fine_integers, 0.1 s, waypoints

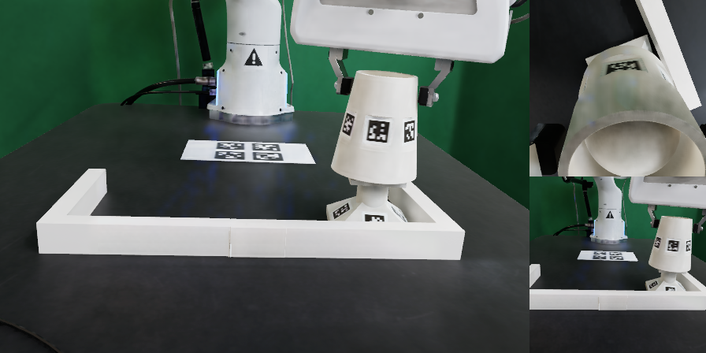R 593 95 151, -2 -2 -100, 48 88 -3, 66. Camera 1092 -71 212, -95 9 -30, 8 100 5
59289,9472,15112,-7751,-30313,430,6579

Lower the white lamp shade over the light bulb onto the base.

59866,9352,13673,-7716,-30463,-34,2471
